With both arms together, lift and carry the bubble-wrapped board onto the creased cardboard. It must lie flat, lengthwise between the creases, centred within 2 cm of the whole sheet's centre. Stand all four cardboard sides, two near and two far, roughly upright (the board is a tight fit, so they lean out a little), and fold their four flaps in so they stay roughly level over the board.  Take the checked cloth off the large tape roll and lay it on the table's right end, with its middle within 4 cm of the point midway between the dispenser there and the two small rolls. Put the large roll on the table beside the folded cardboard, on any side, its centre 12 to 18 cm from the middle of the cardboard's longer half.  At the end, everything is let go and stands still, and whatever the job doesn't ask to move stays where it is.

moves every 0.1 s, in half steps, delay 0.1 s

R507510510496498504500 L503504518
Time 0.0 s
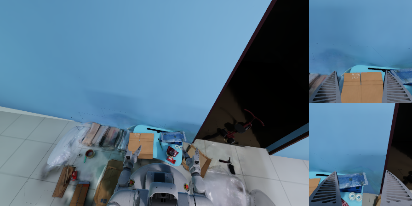C548 R580776365508535593600499492119e553761206 L455782372510536593600498491119e439759212

R513522521494496506500 L509508538
R518528537493496511489 L516514557
R521534543491494513489 L522516567
R523532547491494515495 L525518571500500498500
R521532549491494515493 L532522564498500494493
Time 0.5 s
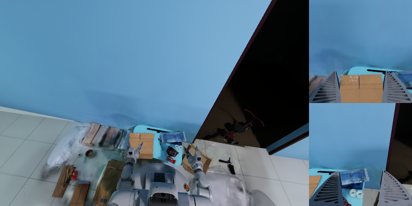C548 R584784371502542591600506495107e556771220 L459786383510536593599497490119e439769224

R519534551491494515492 L540526557495498492493
R521534551491494515500 L544530553495498490500
R514518533495496508500 L526518534498498494500
R512518533495494508492e541514549 L532522524497498492492
R515532537493494511492e550514559 L547534521495498488492
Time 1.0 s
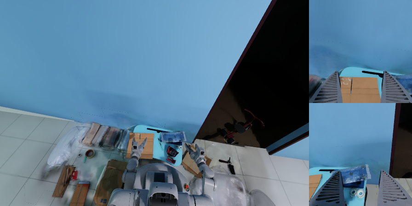C548 R589792380493549587599516499096e564780240 L468792394512538592599490491109e445777239

R525540544491494511500 L556538526493498486500
R514522531495496508500 L535520518495498490500
R514522531493496509492 L541522511497500490491
R513532537491494513492 L555536508495500488491e515504511
R521536547491494513500 L563542510493498486500e517504515
